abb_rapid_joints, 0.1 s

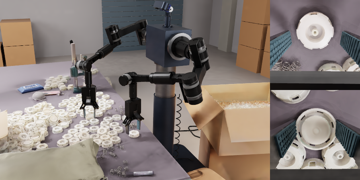R joints -17 96 -29 84 69 -36, 524 -82 16, 4 13 -99, 94 -34 0, 60. L joints 20 44 -102 107 -79 12, 325 241 26, 0 0 -100, 94 35 0, 79. Camera 868 1736 873, -33 -88 -34, -94 35 0
T_ROB_R: MoveAbsJ [-17.4,96.1,-28.8,84.5,69.4,-35.9], vmax, fine, tool0;
T_ROB_R: g_MoveTo 59.6;
T_ROB_L: MoveAbsJ [20.3,43.8,-101.7,106.9,-78.8,11.8], vmax, fine, tool0;
T_ROB_L: g_MoveTo 79.3;

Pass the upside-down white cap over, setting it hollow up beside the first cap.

T_ROB_R: MoveAbsJ [-16.0,94.6,-31.3,84.9,70.5,-34.9], vmax, fine, tool0;
T_ROB_R: g_MoveTo 48.5;
T_ROB_L: MoveAbsJ [18.9,43.2,-102.7,105.7,-79.6,11.7], vmax, fine, tool0;
T_ROB_L: g_MoveTo 84.4;
